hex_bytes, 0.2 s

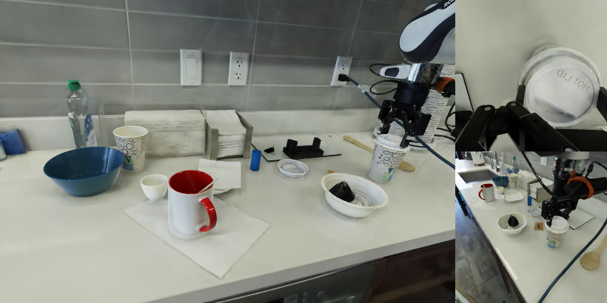R 501 264 692, 0 100 0, 18 0 -98, 73. Camera 395, 3 44 90, 100 -8 0

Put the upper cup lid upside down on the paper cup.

8097F88077FE80D805247
